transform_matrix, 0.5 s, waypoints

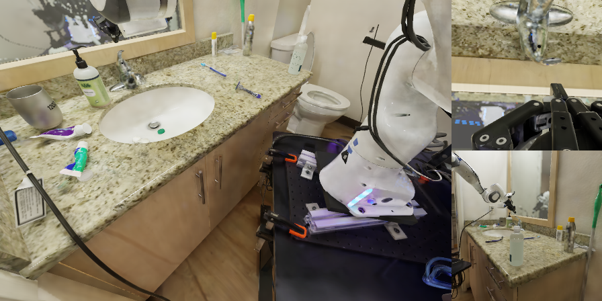R 765 -270 189, 61 -32 -72, 46 89 0, 0. Camera 301 341 369, 9 -69 -71, -99 -17 4
matrix: -0.643 0.458 0.614 0.765 0.332 0.889 -0.316 -0.270 -0.691 0.001 -0.723 0.189; gripper: 0.000

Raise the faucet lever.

matrix: -0.641 0.462 0.614 0.756 0.333 0.887 -0.320 -0.267 -0.692 -0.001 -0.722 0.151
